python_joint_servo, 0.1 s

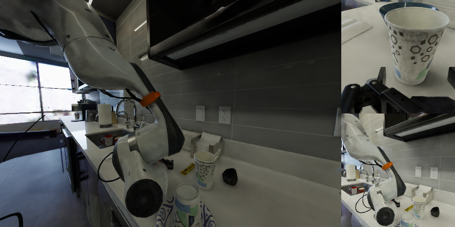R joints 27 16 -45 -149 113 107 24, 519 30 52, 67 67 -32, 71 -70 0, 88. Camera 186 -359 340, 74 67 -10, 67 -74 0
arm.servo_j([0.474, 0.276, -0.786, -2.601, 1.968, 1.874, 0.417])
arm.gripper.move(0.088)

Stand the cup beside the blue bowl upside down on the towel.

arm.servo_j([0.474, 0.266, -0.787, -2.605, 1.966, 1.878, 0.417])
